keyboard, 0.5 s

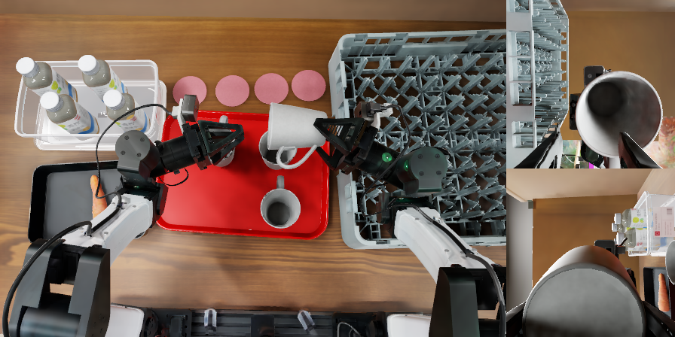R 103 635 220, -90 -5 44, -7 100 -3, 67. L -44 657 226, 94 0 33, 0 -100 2, 38. Camera 880, -2 97 23, 100 2 0

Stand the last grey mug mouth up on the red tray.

R> a1 s1 x41
